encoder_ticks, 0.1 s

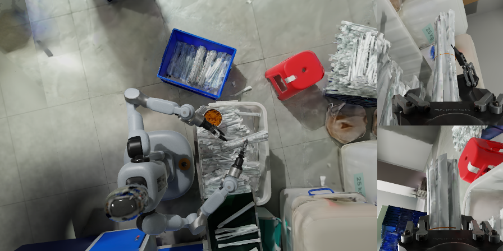R joints -20 69 -18 86 125 -22 22, 631 150 583, 49 84 -21, 12 -30 -95, 53. L joints 78 -31 -39 -121 -140 24 -20, 499 184 599, 73 -64 -25, 2 -34 94, 90. Camera 343 285 2004, -4 0 -100, 99 -14 -4
1818,2830,1838,3027,3472,1797,2301,53,2935,1696,1606,671,450,2320,1820,90

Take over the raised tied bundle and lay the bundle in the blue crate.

1818,2830,1838,3027,3472,1797,2301,11,2843,1684,1702,691,466,2295,1805,90
